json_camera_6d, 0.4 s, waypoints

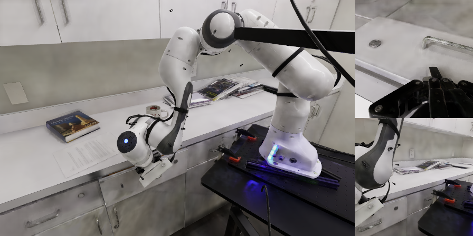R -119 233 873, 12 47 87, -79 58 -20, 0. Camera 555, 0 -88 -47
{"arm": {"position": [-0.119, 0.233, 0.873], "rotation": [0.606, 0.662, -0.441, -0.786, 0.583, -0.205], "gripper": 0.000}}

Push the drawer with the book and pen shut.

{"arm": {"position": [-0.143, 0.227, 0.892], "rotation": [0.614, 0.679, -0.403, -0.785, 0.580, -0.219], "gripper": 0.000}}
